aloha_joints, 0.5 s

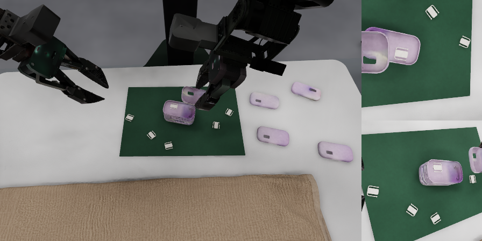R joints -64 -70 74 -112 -43 40 50, 402 -205 129, 0 55 -83, 96 -23 -15, 30. L joints -87 34 -97 -104 42 54 -47, 409 31 109, -13 -32 -94, -99 10 11, 47. Camera 715 -23 559, -47 1 -88, 4 100 -1
[-1.514, 0.597, -1.689, -1.812, 0.733, 0.947, -0.815, 0.49, -1.121, -1.218, 1.293, -1.954, -0.746, 0.699, 0.869, 0.31]

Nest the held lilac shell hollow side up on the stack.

[-1.571, 0.416, -1.808, -1.771, 0.631, 1.056, -0.814, 0.38, -1.164, -1.149, 1.351, -1.930, -0.573, 0.765, 0.881, 0.31]
